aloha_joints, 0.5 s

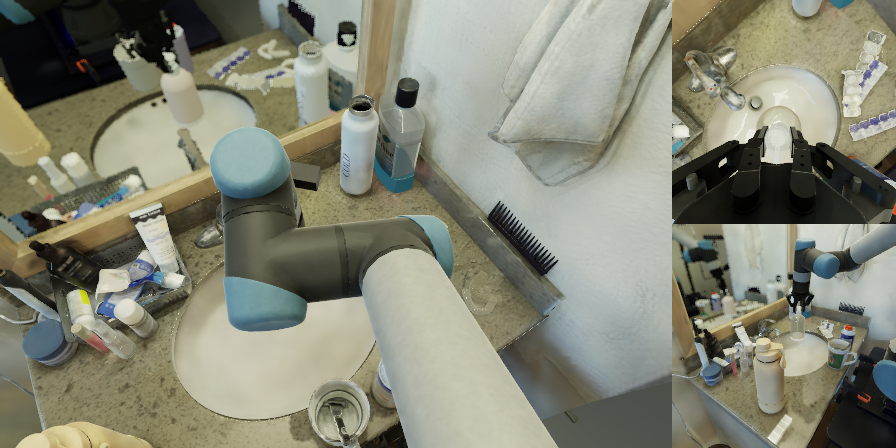R joints -205 -87 118 -132 -94 20, 509 -108 201, 14 -15 -98, -71 -71 1, 26. Camera 185 19 806, 45 -30 -84, -53 -85 2
[-3.574, -1.512, 2.051, -2.307, -1.646, 0.343, 0.30]

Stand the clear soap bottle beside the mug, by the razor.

[-3.357, -1.739, 2.213, -2.086, -1.782, 1.341, 0.00]
